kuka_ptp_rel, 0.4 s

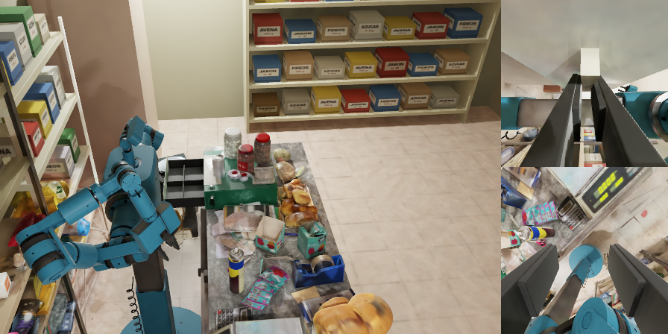R joints 103 49 115 104 142 -92 -108, 183 -494 459, 28 1 -96, -67 -72 -20, 43. L joints -57 -95 8 -112 -131 128 -14, 61 408 59, 57 -82 0, 0 0 100, 8. Camera 341 -1552 1530, 8 81 -58, 100 -9 0

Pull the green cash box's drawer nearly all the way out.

R: GRIP(42.2)
L: PTP_REL {A1 -0.35, A2 -0.11, A3 -0.93, A4 0.16, A5 -0.16, A6 0.78, A7 -0.49}
L: GRIP(0.0)
